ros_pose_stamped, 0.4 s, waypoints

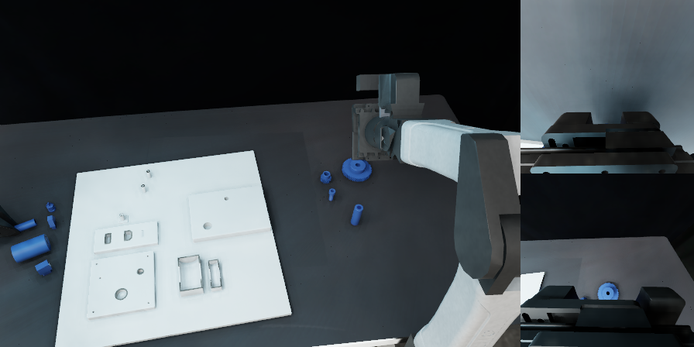R 433 -294 90, 75 -8 -66, -10 -99 0, 36. L 403 396 15, 8 -18 -98, 94 34 1, 12. Camera -115 0 707, 64 -10 -76, -15 -99 0
right_pose: {position: {x: 0.4327, y: -0.2944, z: 0.0897}, orientation: {x: 0.909, y: -0.046, z: 0.415, w: 0.021}}
right_gripper: {position: 0.0363}
left_pose: {position: {x: 0.4028, y: 0.3960, z: 0.0153}, orientation: {x: 0.573, y: 0.814, z: -0.051, w: 0.083}}
left_gripper: {position: 0.0116}

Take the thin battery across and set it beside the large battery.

right_pose: {position: {x: 0.4322, y: -0.2944, z: 0.0893}, orientation: {x: 0.909, y: -0.046, z: 0.414, w: 0.021}}
right_gripper: {position: 0.0358}
left_pose: {position: {x: 0.4007, y: 0.3950, z: 0.0142}, orientation: {x: 0.572, y: 0.814, z: -0.054, w: 0.080}}
left_gripper: {position: 0.0000}
